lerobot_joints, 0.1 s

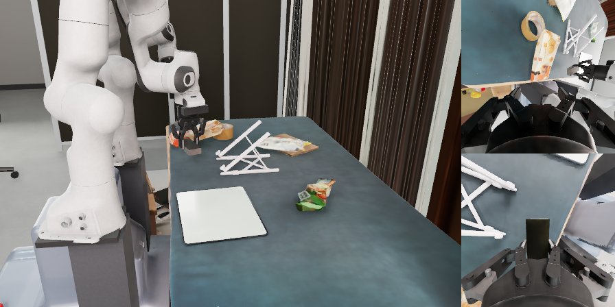R joints 42 10 15 -142 -5 151 85, 256 150 85, -1 0 -100, -93 -36 1, 44. L joints 29 -10 36 -144 -14 106 18, 197 510 191, 8 -57 -82, 11 -81 57, 85. Camera 249 -1242 591, 11 92 -37, 99 -12 -1
{"right_j1.pos": 42.2, "right_j2.pos": 9.9, "right_j3.pos": 14.7, "right_j4.pos": -142.0, "right_j5.pos": -5.2, "right_j6.pos": 151.2, "right_j7.pos": 84.9, "right_grip.pos": 52, "left_j1.pos": 29.0, "left_j2.pos": -9.6, "left_j3.pos": 36.4, "left_j4.pos": -143.8, "left_j5.pos": -13.8, "left_j6.pos": 106.1, "left_j7.pos": 17.8, "left_grip.pos": 100}

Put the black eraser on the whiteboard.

{"right_j1.pos": 42.0, "right_j2.pos": 9.7, "right_j3.pos": 14.6, "right_j4.pos": -142.5, "right_j5.pos": -5.1, "right_j6.pos": 151.6, "right_j7.pos": 84.4, "right_grip.pos": 4, "left_j1.pos": 29.0, "left_j2.pos": -9.5, "left_j3.pos": 36.4, "left_j4.pos": -143.8, "left_j5.pos": -13.8, "left_j6.pos": 106.1, "left_j7.pos": 17.8, "left_grip.pos": 100}
